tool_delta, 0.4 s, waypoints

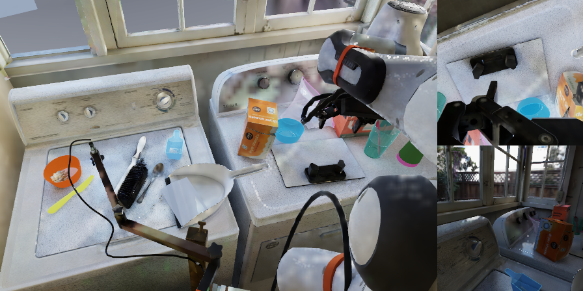R 330 566 595, -5 99 10, -99 -6 10, 84. Camera 869, 1 73 68, 100 -2 0

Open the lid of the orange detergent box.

R354391510487470478500
